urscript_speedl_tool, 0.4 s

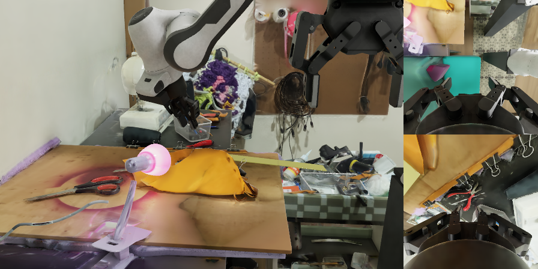R -40 323 1092, 31 88 35, -74 0 67, 33. L 173 108 451, 1 100 1, 100 -1 -6, 85. Camera 409, 0 31 95, 100 0 0

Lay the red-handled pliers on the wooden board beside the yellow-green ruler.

speedl(in_tool([0.000, -0.001, 0.000, 0.00, 0.00, 0.00]), a=5) # right
rq_move(155) # right
speedl(in_tool([0.000, 0.000, 0.000, 0.00, 0.00, 0.00]), a=5) # left
rq_move(0) # left
